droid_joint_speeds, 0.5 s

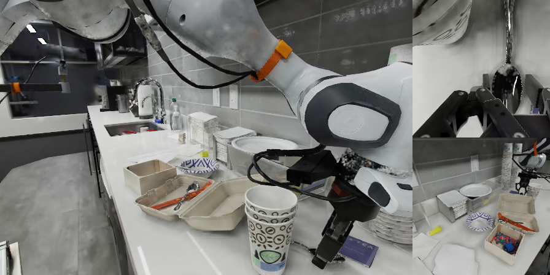R joints -27 43 -13 -86 22 115 30, 548 -361 12, -5 28 -96, 99 17 0, 47. Camera 138 -513 337, 63 74 -23, 76 -65 -3

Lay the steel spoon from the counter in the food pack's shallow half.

[0.00, -0.05, -0.01, 0.01, -0.01, -0.04, 0.00, 1.00]
